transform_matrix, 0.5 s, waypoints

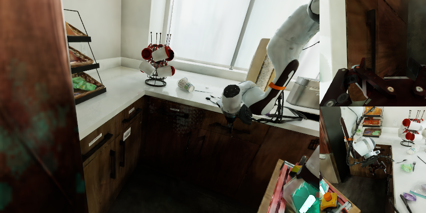R 386 -275 -65, 2 -63 -78, -36 72 -59, 88. Camera 152 653 389, 61 -67 -42, -69 -71 12
matrix: -0.931 -0.364 0.016 0.386 -0.293 0.723 -0.626 -0.275 0.216 -0.588 -0.780 -0.065; gripper: 0.088

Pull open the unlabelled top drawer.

matrix: -0.931 -0.363 0.017 0.395 -0.293 0.722 -0.627 -0.299 0.215 -0.589 -0.779 -0.074; gripper: 0.048
